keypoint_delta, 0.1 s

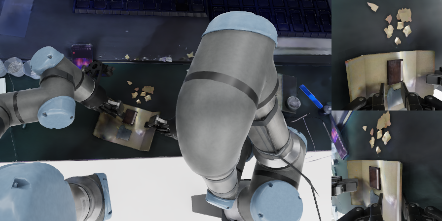R 15 838 239, -68 71 20, 68 71 -20, 32. L -98 823 275, 48 87 -13, 83 -50 -24, 31. Camera 872, 7 94 33, 100 -8 0

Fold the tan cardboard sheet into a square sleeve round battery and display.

R496506503504504500498498501 L514517496496501500504497498
